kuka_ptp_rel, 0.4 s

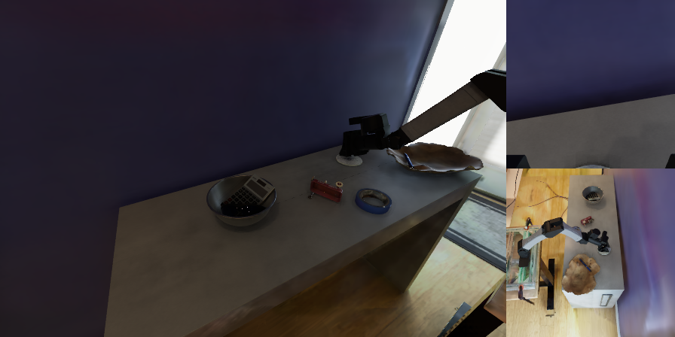R joints 7 145 92 26 19 10, 627 24 18, 88 -23 -42, -25 -97 0, 39. Camera 129 759 431, 75 -41 -51, -50 -87 -3

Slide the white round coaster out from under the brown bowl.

PTP_REL {A1 0.12, A2 0.07, A3 -0.20, A4 0.61, A5 0.23, A6 -0.09}
GRIP(40.1)
